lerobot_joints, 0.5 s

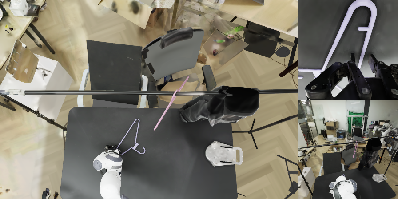R joints 12 43 -1 -111 -75 163 111, 631 131 15, 39 -21 -89, 48 88 0, 34. Camera 464 -125 1926, 29 1 -96, 5 -100 0
{"j1.pos": 12.1, "j2.pos": 43.0, "j3.pos": -0.7, "j4.pos": -111.0, "j5.pos": -74.8, "j6.pos": 163.0, "j7.pos": 110.7, "grip.pos": 38}

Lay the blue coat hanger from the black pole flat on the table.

{"j1.pos": 10.8, "j2.pos": 31.7, "j3.pos": 2.5, "j4.pos": -119.1, "j5.pos": -67.0, "j6.pos": 160.0, "j7.pos": 103.0, "grip.pos": 39}
